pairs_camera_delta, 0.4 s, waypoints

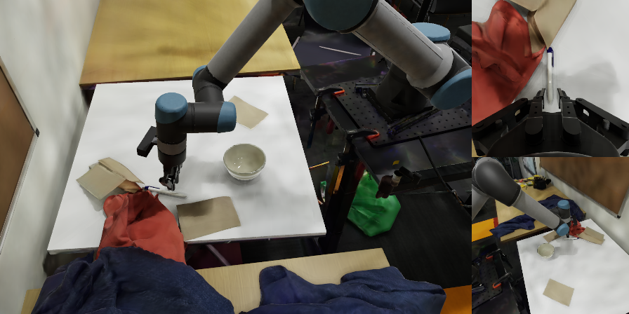R -182 72 1112, -10 67 74, 27 -69 67, 22. Camera 912, 0 -69 -72

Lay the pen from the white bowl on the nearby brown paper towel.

position x=-5 y=+28 z=+27 rotation rx=+0.0 ry=-0.3 rz=-0.4 grip=+1
